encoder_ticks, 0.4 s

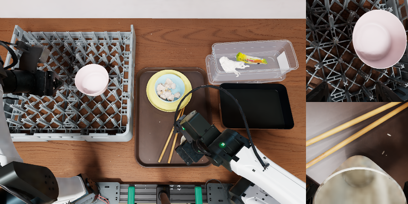R joints 45 69 40 -46 0 1, 168 -94 75, 18 17 -97, 68 -73 -1, 91. L joints 28 92 89 -74 27 35, 327 340 225, 40 -29 -87, -22 -95 21, 50. Camera 63 33 793, 33 0 -94, 1 -100 0
2557,2832,2502,1521,2048,2055,91,2365,3090,3056,1210,2358,2451,50

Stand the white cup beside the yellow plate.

2557,2832,2502,1521,2048,2055,92,2362,3069,3059,1208,2363,2449,50
